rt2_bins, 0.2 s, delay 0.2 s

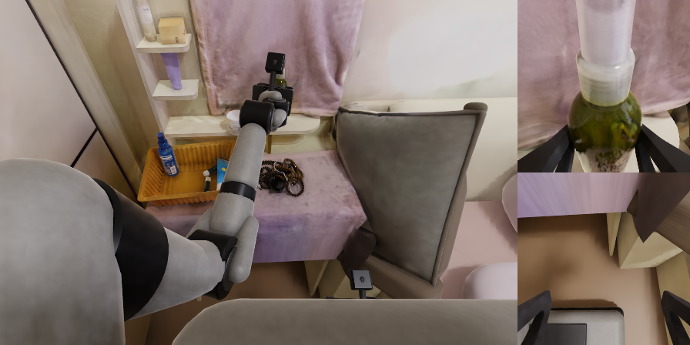R 283 -163 -112, 67 -1 -74, -1 -100 0, 89. L 722 6 217, 92 -27 -30, -28 -96 0, 46. Base. Camera 65 62 580, 70 0 -72, 0 -100 0

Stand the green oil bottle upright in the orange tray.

0 128 128 128 128 128 128 4 127 129 123 128 130 128 254 128 128 128
